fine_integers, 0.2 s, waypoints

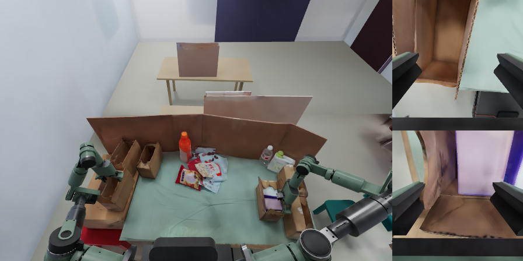R 292 -522 175, -16 1 -99, 98 -9 -16, 68. L 414 457 270, 1 0 -100, 4 -100 1, 75. Camera -77 -31 1254, 67 0 -75, -1 -100 -1
29250,-52198,17534,-22334,-20348,1639,6849,41352,45651,26989,31362,560,222,7540

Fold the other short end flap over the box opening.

30489,-52274,17064,-22693,-20682,1002,7001,41245,45463,26947,31369,565,230,7540
